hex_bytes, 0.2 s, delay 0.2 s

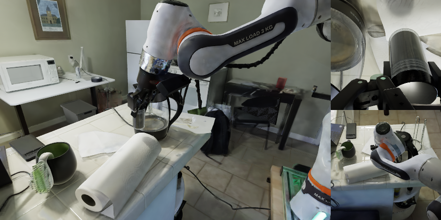R -82 261 557, -31 93 20, -55 0 -83, 43. Camera 447, 2 41 91, 100 -4 0

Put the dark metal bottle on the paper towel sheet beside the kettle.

74E8558658277EF85EF64
